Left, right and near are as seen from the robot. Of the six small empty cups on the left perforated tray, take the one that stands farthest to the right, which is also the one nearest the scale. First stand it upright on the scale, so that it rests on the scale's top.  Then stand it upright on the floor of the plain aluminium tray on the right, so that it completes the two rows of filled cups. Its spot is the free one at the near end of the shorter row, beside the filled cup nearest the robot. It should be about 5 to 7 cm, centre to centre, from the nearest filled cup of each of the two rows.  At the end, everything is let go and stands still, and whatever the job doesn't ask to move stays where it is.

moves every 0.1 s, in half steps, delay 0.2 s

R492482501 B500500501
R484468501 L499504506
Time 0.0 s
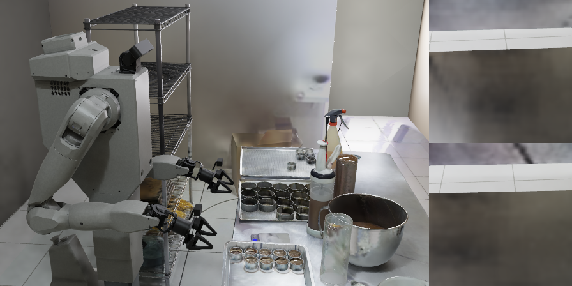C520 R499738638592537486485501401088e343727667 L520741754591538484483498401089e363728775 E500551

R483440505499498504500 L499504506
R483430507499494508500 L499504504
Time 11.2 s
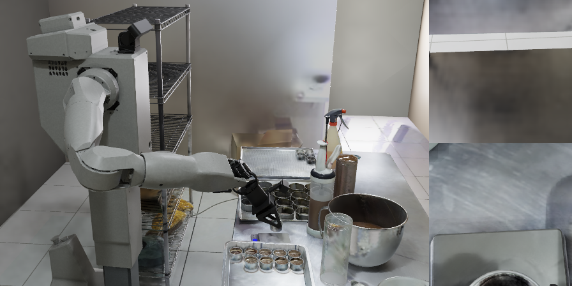C520 R551702604562578496492500400040e420642563 L521741754591538484483498401089e363710775 E500551

R500506502
R500506502
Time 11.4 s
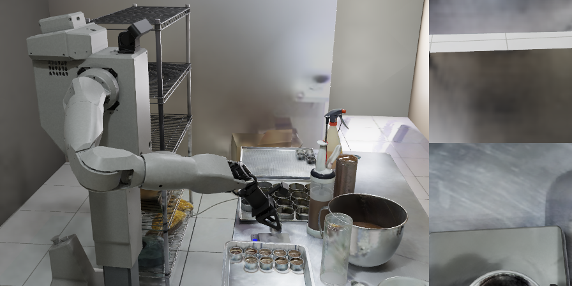C520 R551704603562578495492500400040e419642563 L521741754591538484483498401089e363710775 E500551

R500504502
R500504500
R498506500
R498504500
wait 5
R500512500
R500522500
R500534500
R498540502
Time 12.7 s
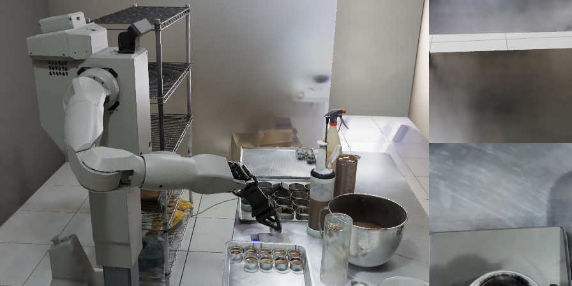C520 R551705604562578495492500400040e419643563 L521741754591538484483498401089e363710775 E500551

R498534502
R501528504
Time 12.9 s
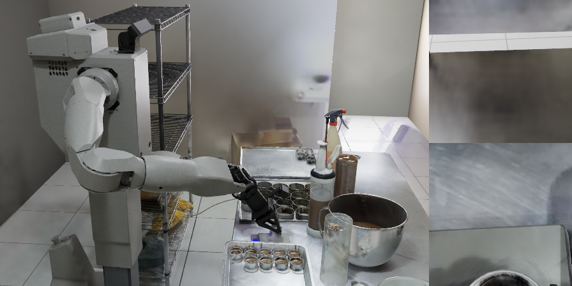C520 R551708603562578495492500400040e420644564 L521741754591538484483498401089e363710775 E500551

R502518500
R500514500
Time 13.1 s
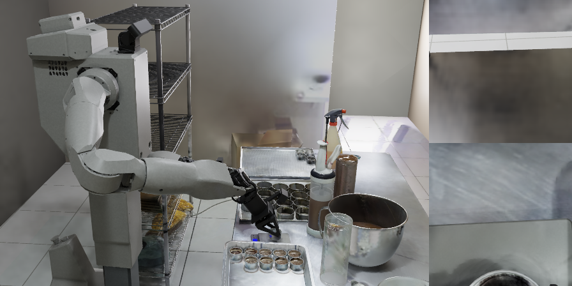C520 R550710604562578496492500400040e420644564 L521741754591538484483498401089e363710775 E500551

R500508502500500500526
R500506500500500500526
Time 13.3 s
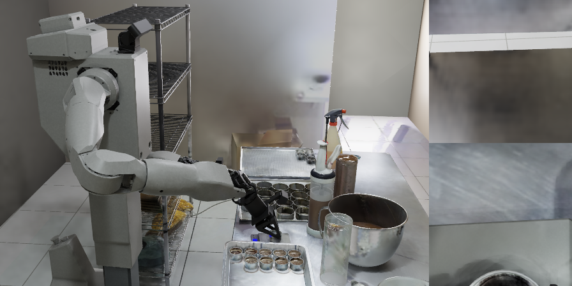C520 R551712603562578495492500400040e420645564 L521741754591538484483498401089e363710775 E500551

R500506500500500500525
R500506500500500500506
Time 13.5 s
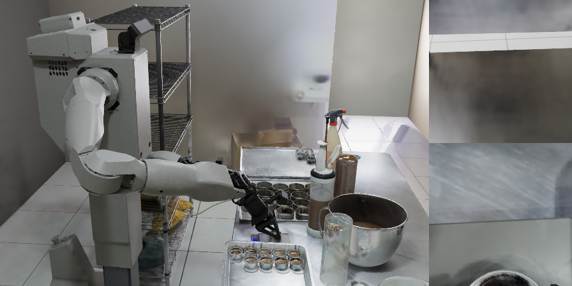C520 R551712604562578495492500400050e420645564 L521741754591538484483498401089e363710775 E500551

R500506500
R500504500
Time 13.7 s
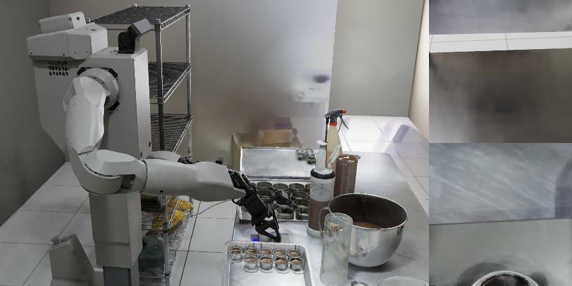C520 R551712604562578495492500400064e420645564 L521741754591538484483498401089e363710775 E500551

hold
R500498500501500508500
R500490502501500516500
R502484502502500528500
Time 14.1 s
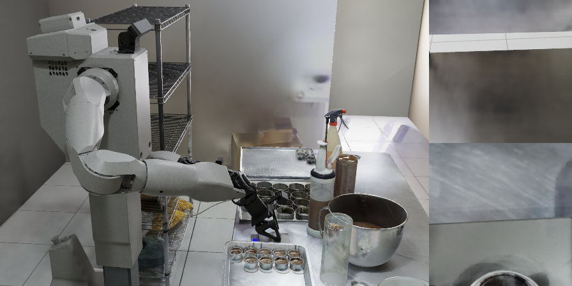C520 R551712603562578495492500400064e420645564 L521741754591538484483498401089e363710775 E500551

R510472500503500532500
R514472500503500532500
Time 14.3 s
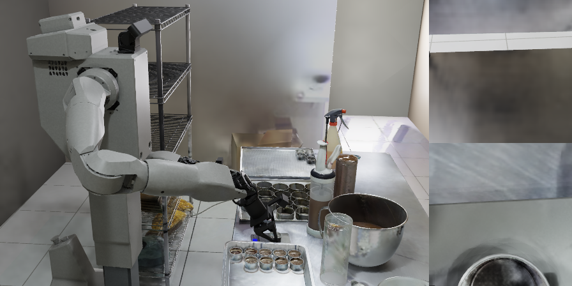C520 R548714604554584496492500400064e422645565 L521741754591538484483498401089e363710775 E500551

R511480502501500534500
R507490503503500532500
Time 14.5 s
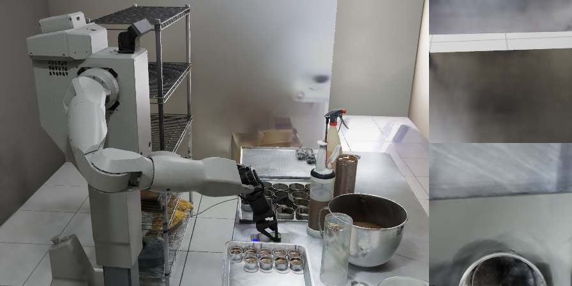C520 R549712603543590497492501400064e426644566 L521741754591538484483498401089e363710775 E500551

R509494505502498528500e563440512
R509496503500498514500e543438503
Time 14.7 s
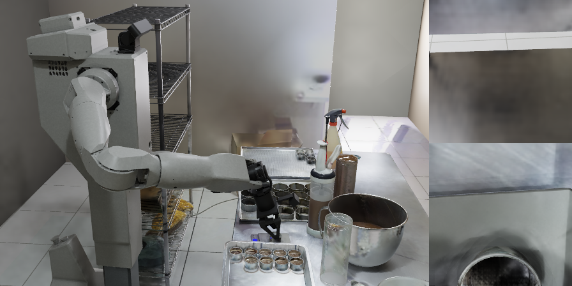C520 R549711603532595498491500400064e431643568 L521741754591538484483498401089e363710775 E500551

R509490494499500506500e528444499
R515484492e520460499
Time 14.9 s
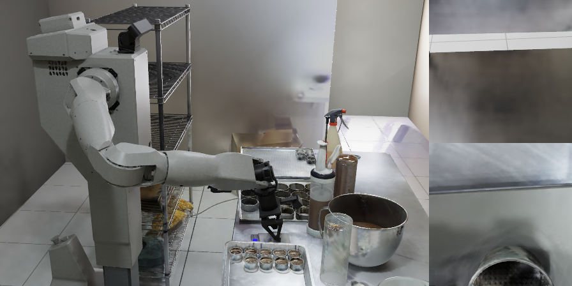C520 R548713605524597499492501400064e435641569 L521741754591538484483498401089e363710775 E500551

R517486493
R512496498
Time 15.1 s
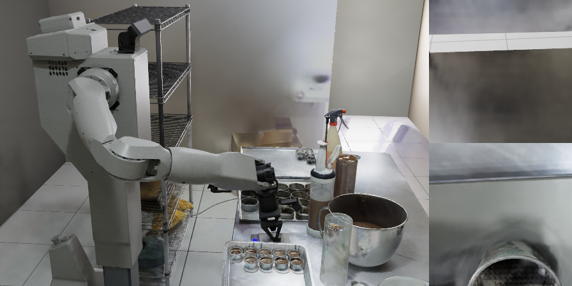C520 R548713604521598499492500400064e437637569 L521741754591538484483498401089e363710775 E500551

R504508501
R500512502
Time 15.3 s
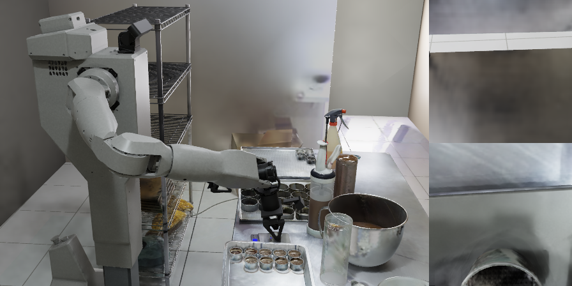C520 R550711603523597499491500400064e438635569 L521741754591538484483498401089e363710775 E500551

R500514500
R498512498
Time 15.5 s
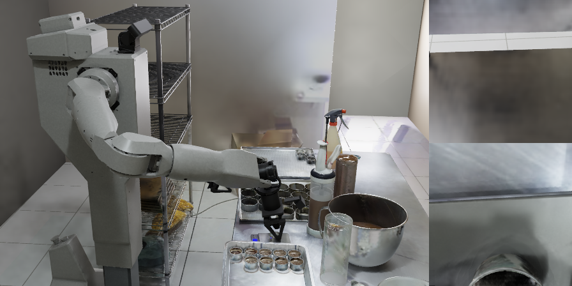C520 R550711604523597499492501400064e438635569 L521741754591538484483498401089e363710775 E500551

R500510500
R500506500
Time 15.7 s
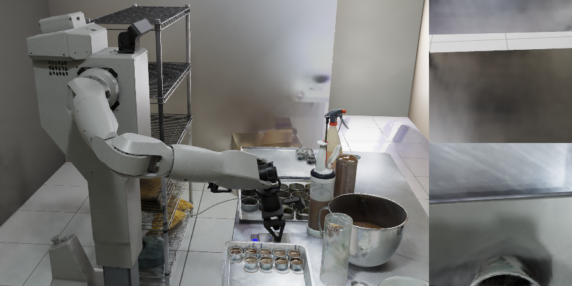C520 R550712604523597499492501400064e439635569 L521741754591538484483498401089e363710775 E500551

R500504500
hold
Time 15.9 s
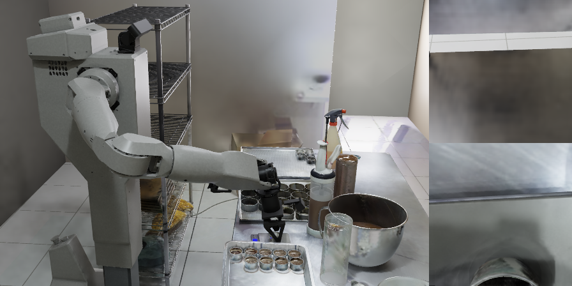C520 R550713604523597499492501400064e439635569 L521741754591538484483498401089e363710775 E500551

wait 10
R500506500
R500510500
R500510500
R500508500
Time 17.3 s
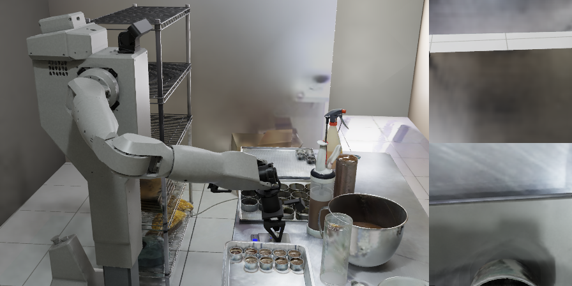C520 R550713604523597499492501400064e439636569 L521741754591538484483498401089e363710775 E500551

R500504500500500500460
R502502502500500500460
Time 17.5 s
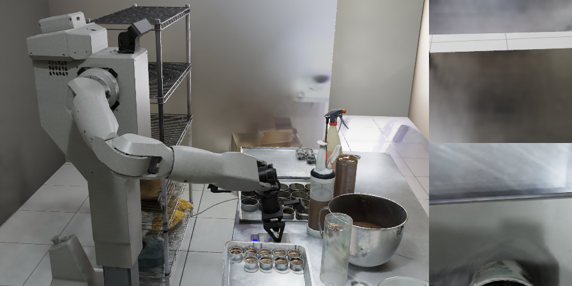C520 R550714603523597499492501400064e439636569 L521741754591538484483498401089e363710775 E500551

R502502502500500500460
R500502502500500500461
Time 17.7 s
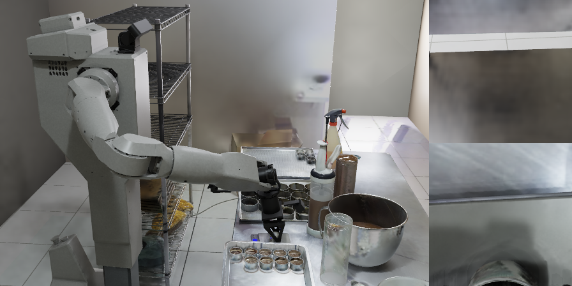C520 R550714603523597499492501400046e439636569 L521741754591538484483498401089e363710775 E500551

R500502500500500500461
R500502500500500500461
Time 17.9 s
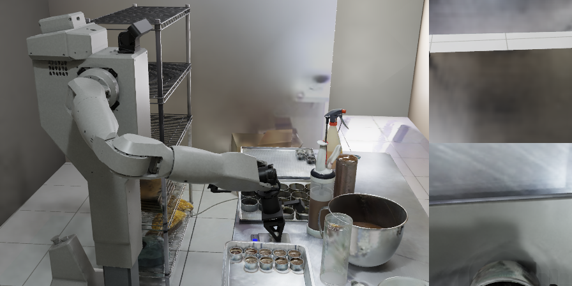C520 R550714603523597499492501400040e439636569 L521741754591538484483498401089e363710775 E500551

R500486500
R500470500
